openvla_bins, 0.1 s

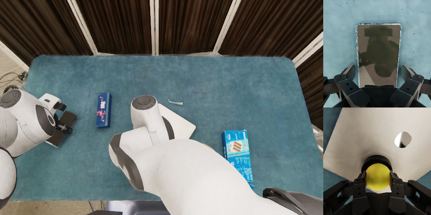R -49 190 810, 0 63 78, 100 -3 2, 38. L -452 91 889, 0 36 93, 91 39 -15, 85. Camera 878, 1 -36 -93

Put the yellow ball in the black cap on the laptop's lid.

128 128 128 128 128 127 232 127 128 128 128 126 129 134
